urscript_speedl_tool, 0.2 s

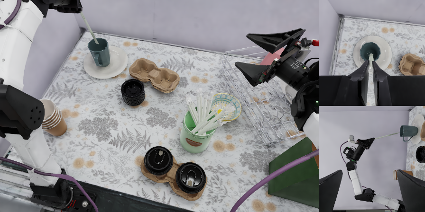R 229 409 419, -59 0 81, 0 100 0, 92. L -258 418 629, 9 51 85, 99 0 -10, 6. Camera 750, 0 85 52, 100 0 0

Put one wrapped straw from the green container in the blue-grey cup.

speedl(in_tool([0.000, 0.000, 0.000, 0.00, 0.00, 0.00]), a=5) # right
rq_move(0) # right
speedl(in_tool([-0.110, 0.001, 0.075, 0.00, -0.03, -0.01]), a=5) # left
rq_move(242) # left
